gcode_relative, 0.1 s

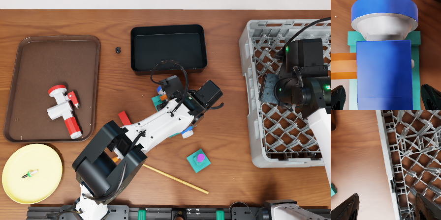R 321 -236 238, 42 -3 -91, -16 -99 -4, 53. L 339 16 67, 46 20 -87, 42 -91 1, 71. Camera 29 38 898, 34 1 -94, 1 -100 0

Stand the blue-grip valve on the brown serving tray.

T1 G91 G1 X0.0 Y0.0 Z0.0 A0.0 B0.0 C0.0 S53.3
T2 G91 G1 X0.2 Y0.1 Z-0.3 A0.0 B0.0 C0.0 S67.7
